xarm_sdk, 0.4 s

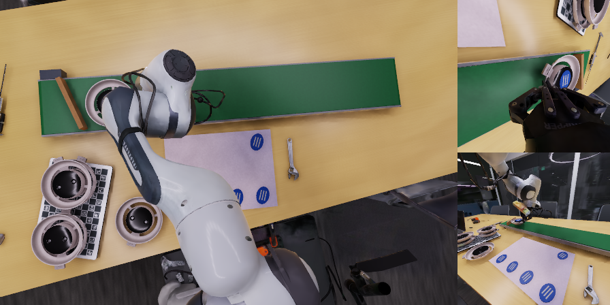R 671 366 93, 2 47 -88, 6 88 47, 5. Camera 459 171 893, 5 -10 -99, -8 -99 9
arm.set_servo_cartesian([671.2, 365.7, 93.4, 151.7, -0.6, 176.2])
arm.set_gripper_position(53)

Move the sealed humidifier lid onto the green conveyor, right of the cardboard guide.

arm.set_servo_cartesian([677.4, 367.7, 82.9, 152.6, -0.5, 175.7])
arm.set_gripper_position(0)
